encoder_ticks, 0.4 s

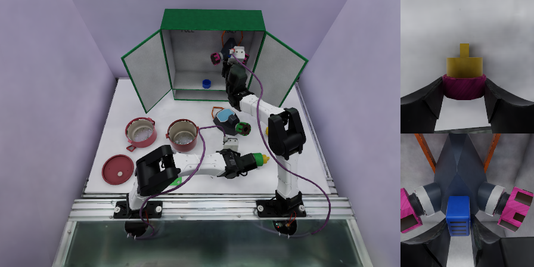R joints 25 124 96 34 27 -3, 615 -106 255, 100 -4 8, -4 -100 -1, 24. L joints -74 115 81 -41 -30 -64, 169 -79 33, 53 -7 -84, -10 -99 2, 52. Camera -107 37 850, 49 0 -87, -1 -100 0
2329,3454,3141,2439,2358,2019,24,1205,3360,2974,1578,1706,1316,52

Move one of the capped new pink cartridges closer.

2329,3454,3141,2439,2358,2019,0,1206,3363,2974,1574,1692,1313,11
